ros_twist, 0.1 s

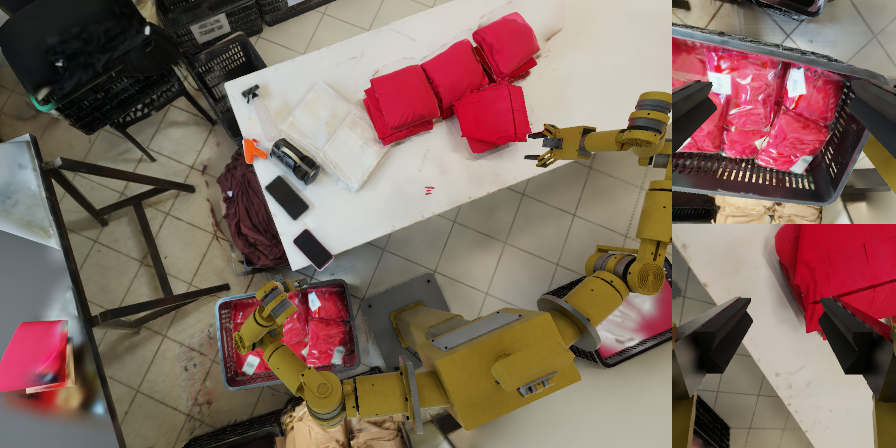R 458 -418 242, 34 1 -94, 83 -47 30, 53. L 344 473 -26, -1 -3 -100, -1 -100 3, 91. Camera 281 304 1378, 16 -6 -99, -38 -93 -1

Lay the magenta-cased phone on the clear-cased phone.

right_twist: {linear: {x: -0.043, y: -0.003, z: 0.030}, angular: {x: 0.31, y: 0.04, z: -0.15}}
right_gripper: {position: 0.060}
left_twist: {linear: {x: 0.000, y: 0.000, z: 0.000}, angular: {x: 0.00, y: 0.00, z: 0.00}}
left_gripper: {position: 0.091}
